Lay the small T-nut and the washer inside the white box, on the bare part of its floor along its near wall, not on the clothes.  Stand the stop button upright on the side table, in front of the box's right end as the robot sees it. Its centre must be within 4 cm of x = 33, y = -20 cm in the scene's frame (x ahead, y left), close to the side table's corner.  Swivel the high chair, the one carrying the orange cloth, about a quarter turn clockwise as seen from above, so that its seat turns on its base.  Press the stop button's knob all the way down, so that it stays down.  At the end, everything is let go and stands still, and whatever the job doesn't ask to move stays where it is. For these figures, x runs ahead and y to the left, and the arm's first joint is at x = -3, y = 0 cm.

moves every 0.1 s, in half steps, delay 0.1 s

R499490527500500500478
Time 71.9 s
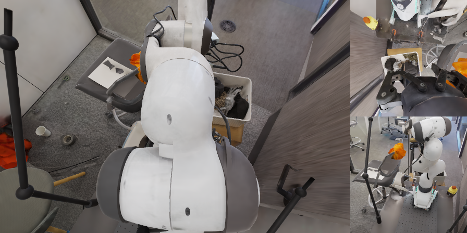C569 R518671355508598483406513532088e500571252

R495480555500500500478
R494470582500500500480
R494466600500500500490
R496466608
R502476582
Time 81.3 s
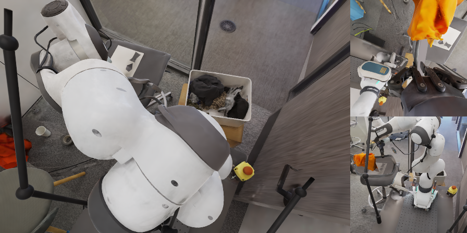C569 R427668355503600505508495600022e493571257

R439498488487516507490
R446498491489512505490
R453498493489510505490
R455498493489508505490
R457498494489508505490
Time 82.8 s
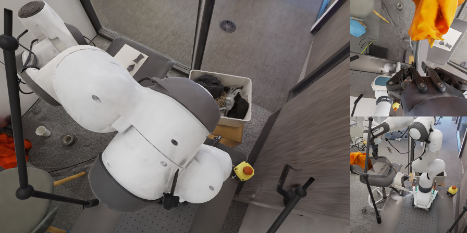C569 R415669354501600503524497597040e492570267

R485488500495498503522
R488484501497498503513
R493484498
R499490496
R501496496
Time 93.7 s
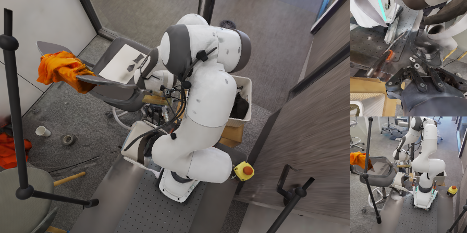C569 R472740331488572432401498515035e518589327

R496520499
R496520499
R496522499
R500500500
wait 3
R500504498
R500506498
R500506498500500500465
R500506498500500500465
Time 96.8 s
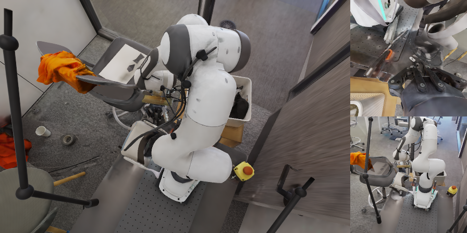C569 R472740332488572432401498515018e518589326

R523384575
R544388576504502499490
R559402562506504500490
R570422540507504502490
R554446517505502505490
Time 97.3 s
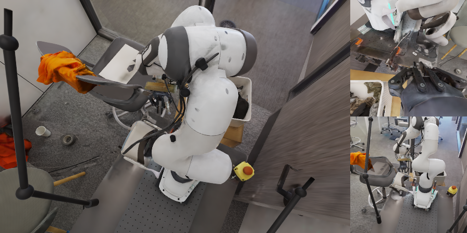C569 R481726345490575434401502517018e518583319

R562462507505502505490
R572470500507500502490
R588472497508500500490
R575474494506498500490
R579474493508498500490
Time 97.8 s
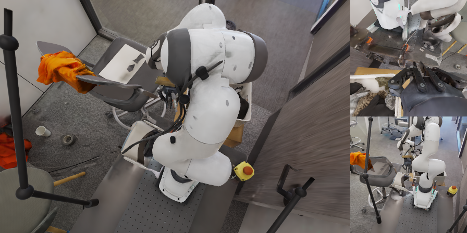C569 R494722348489578438402502520018e520579312

R583474494510498500490
R594474495512498499490
R575478496510498500490
R578478497512500499490
R580480499514498499490
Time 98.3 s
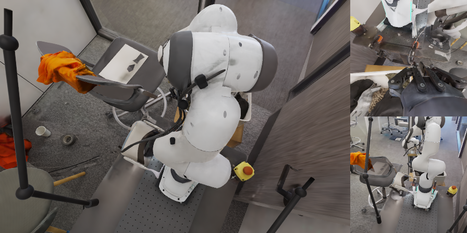C569 R508720349489581442403503522018e521576307

R591480500514498499490
R574482498512498499490
R576482498512498499490
R580482499514498499490
R589482500514498499490
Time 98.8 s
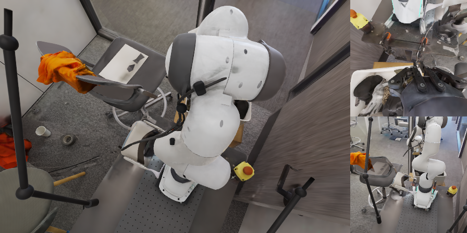C569 R522718351490584447403504524018e522575302

R574484498512498499490
R576484498512498499490
R578486499512498499490
R589486500514498497490
R572488500512498499490
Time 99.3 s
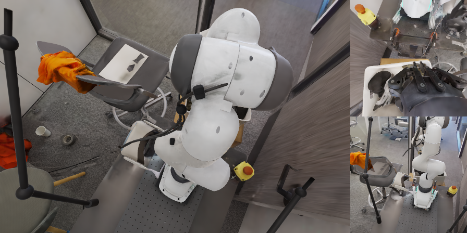C569 R538716352492588453404505526018e524574299

R573496502512498499490
R577506503512498499490
R586514507512498497490
R569512505510498500490
R561532505508498500490
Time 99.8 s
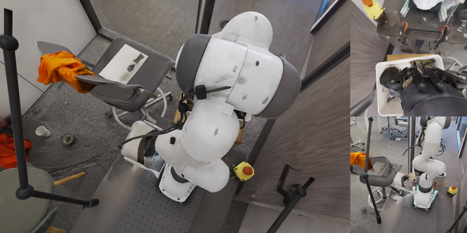C569 R553717353494591459404506529018e527574298

R558552508509498502490
R562570509509496502490
R547562507505496503490
R536572505503496503490
R527582508
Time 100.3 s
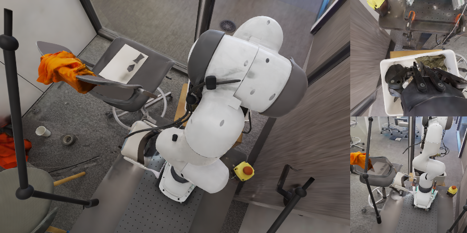C569 R562726353495593463405507530018e533577302

R525594510503496503490
R518578508
R514584507
R510588506
R508596506
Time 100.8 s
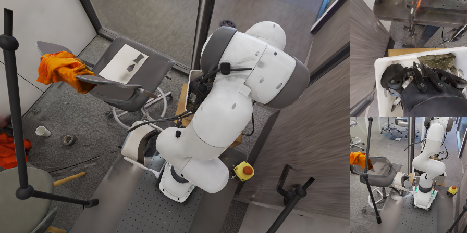C569 R564740353495593464404505528018e540584310

R506580507
R504586507
R502590508
R502598508
R501582506
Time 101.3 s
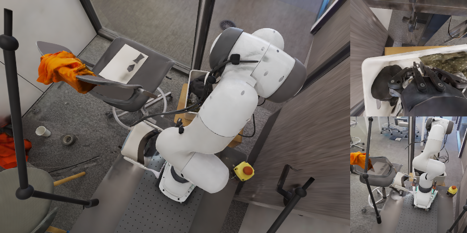C569 R565755352494593464404505528018e546592318

R501586506
R502586508
R504586507
R502580508
R502562508
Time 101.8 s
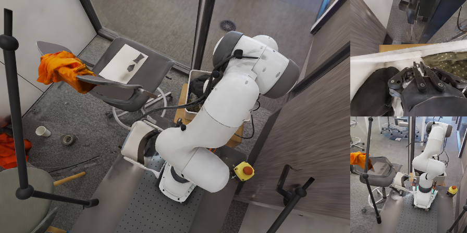C569 R564769352494593464404505528018e550602325

R502552508
R504542507
R504538507
R501534506
R501532506
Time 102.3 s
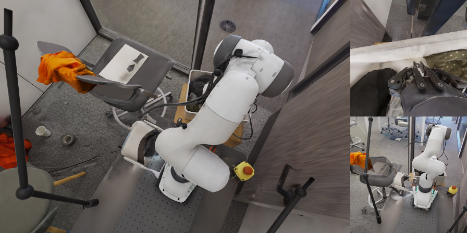C569 R565776352494593464404505528018e552608329

R501532504
R501530504
R501530504
R499524504
R500518506
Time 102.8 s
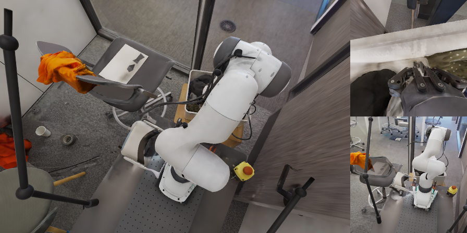C569 R565780352494593464404505528018e553612331

R500514506
R500510506
R501508504
R500508502502500500514
R500506502502500500511
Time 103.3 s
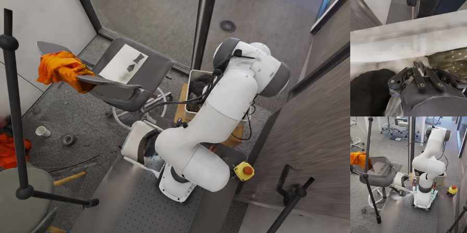C569 R565780352494593464404505528018e553613331

R499506502500502500511
R498502500
hold
hold
hold
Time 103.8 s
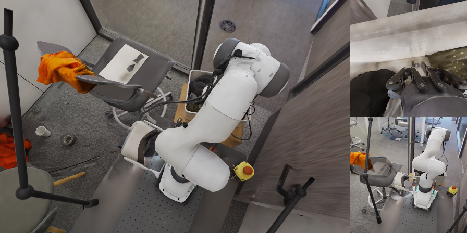C569 R565781352494593464404505529029e553612331

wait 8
R498470500
R500440502
R501396504
R500358502
R497332495
R493320489
R490318484
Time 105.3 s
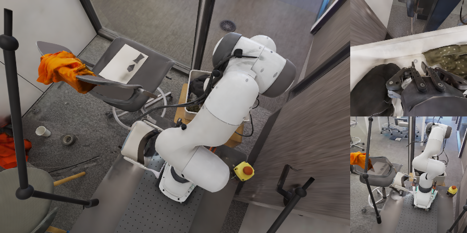C569 R566762356495593463405507530029e549600323

R487322481
R476328477501500506500
R463334474500502506500
R432352466498506509500
R407368459495512512500
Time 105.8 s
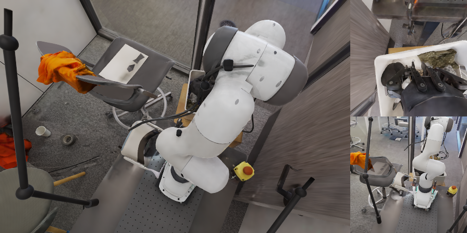C569 R563733356493592462406507533029e538582309

R394408454493514514512
R394440454493516514512
R396464456493518512510
R426482467496514507500
R424490469496514507500
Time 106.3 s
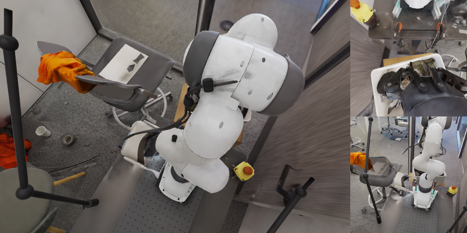C569 R545721350483589457409502541041e529575300

R420494470496516507500
R407496468494520510500
R428494475496516507500
R425494473495516505500
R421494472493518506500
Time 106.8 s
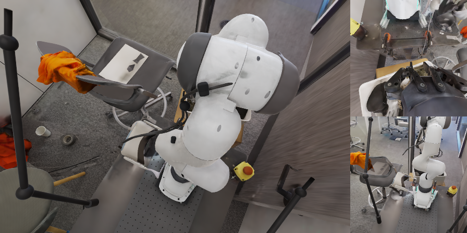C569 R532721347474586455413500549041e526574299

R410494469494520508500
R430492474495514505500
R430492474495516505500
R423492474495518505500
R410494471494520508500
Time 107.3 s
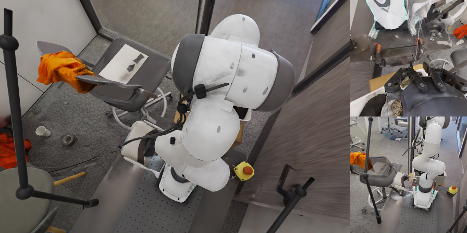C569 R517722343466582453418499557041e524574300

R432494476495516505500
R430494474495516505500
R425494473495518505500
R415496472494520508500
R435496477497516505500
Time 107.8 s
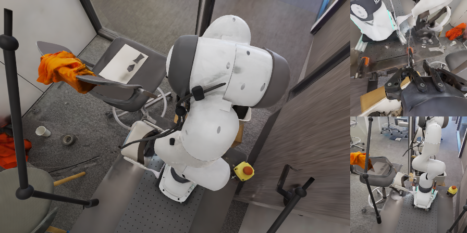C569 R502722338457576452424498565041e522573300

R434500475497516503500
R430504474497518503500
R419508473497520503500
R439508480498514500500
R447526476500512500500
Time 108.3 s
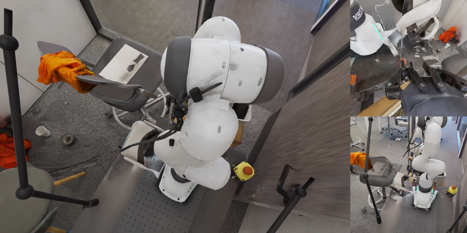C569 R488722334449571452430498572041e520574301

R453538477502510500500
R452546475502510500500
R456546474502508500500
R469536483502506500500
R478534487
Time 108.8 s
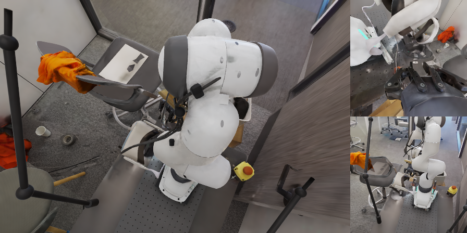C569 R480728329447570453433499574041e519575304

R484532492504504499500
R486532493504504499500
R488530493
R490528492506502499500
R490526492506502500500
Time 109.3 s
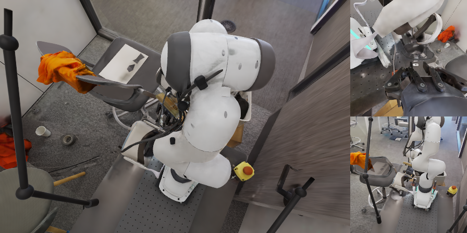C569 R477732327446570453434500575041e520577308

R492524492506502500500
R492524492506502500500
R497520495506500500500
R499516496506500499500
R500512500506500499500
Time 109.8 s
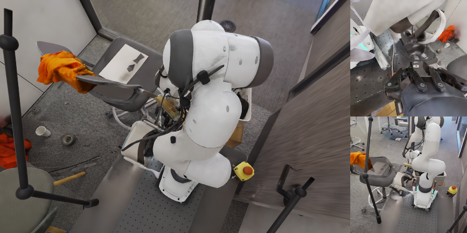C569 R475734326446570453434500575041e521578311

R502510501506500499500
R502508501506500499500
R502508501506500499500
R502506500506500500500
R501504498
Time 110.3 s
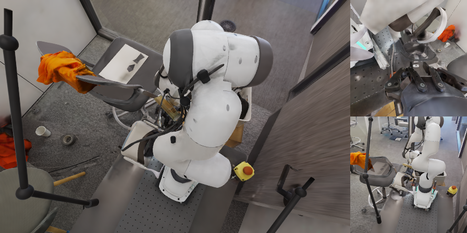C569 R475735326446571454434499575041e521579311

hold
hold
hold
hold
hold
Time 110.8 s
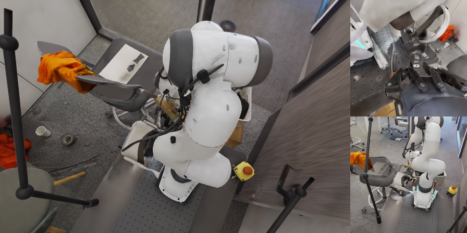C569 R475736326446571455434498575041e520579311

R498504500
R496508499
R494512500
R491516498
R489520497
R489518497
R489518497
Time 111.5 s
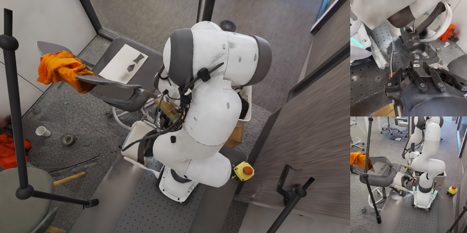C569 R475738325447572455434498575041e521579313

R489518499
R490516502
R490516502
R491514504
R491514506
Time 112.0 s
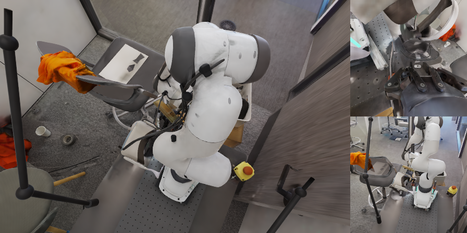C569 R474740324447572455434498575041e521581315

R492512508
R492512510
R492514510
R492514510
R492514510
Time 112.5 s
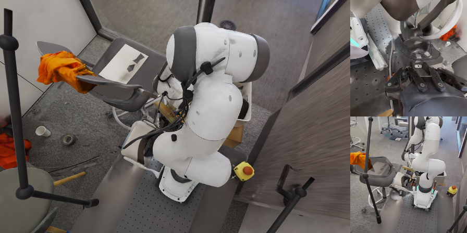C569 R474741324447572455434498575041e522582316

R494516510
R494518510
R500500500500500500500
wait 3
R500504500
R500506500
R500506500500500500460
R500506500500500500460
R500506500500500500462
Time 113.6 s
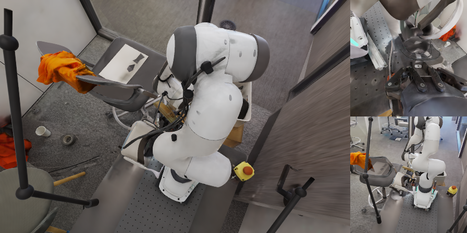C569 R474741324447572455434498575029e522582317

R500508500500500500472
R500508500500500500478
R500508500500500500478
R500508500500500500478
R500508500
R500508500
R500508500
R500508500
R500508500
R500508500
R500508500
R500508500
R500508500
R500508500
R500508500
R500508500
R508478506
R516450513
R536408530
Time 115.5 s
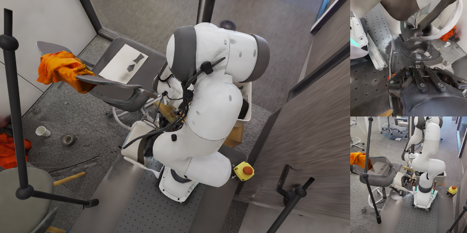C569 R474741324447572455434498575023e521580313

R554372542
R582352554501498496490
R572382540500498494490
R581386535500496492490
R586414522498492490490
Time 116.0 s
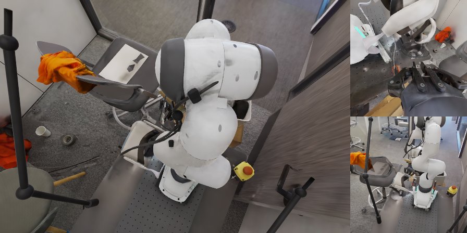C569 R483722333446573457433494574023e517573299

R598434521497490488490
R607450523499488488490
R584464514498492490490
R585474512498488492490
R591482510500486492490
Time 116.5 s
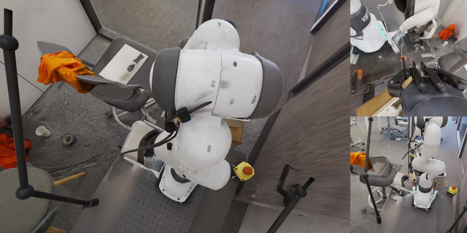C569 R497716338453577457429495570023e516570292

R604488511501482489490
R589488509500484494490
R591490510502484493490
R596494511502482493490
R606496513502480491490
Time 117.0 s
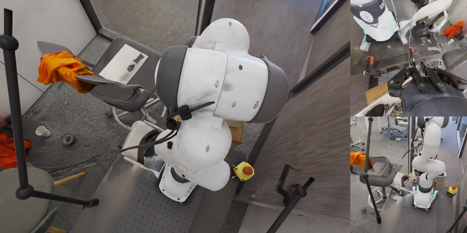C569 R512715341461582457422496563023e518570292

R589498511500484494490
R592500514502484493490
R598504515502484491490
R610504518504482491490
R592504514502484491490
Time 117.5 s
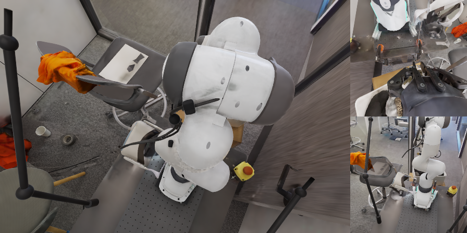C569 R527716343469585458416497554023e521571293

R597504515502484491490
R601506516504484491490
R612506517506482490490
R596504513504486491490
R598508513502484491490
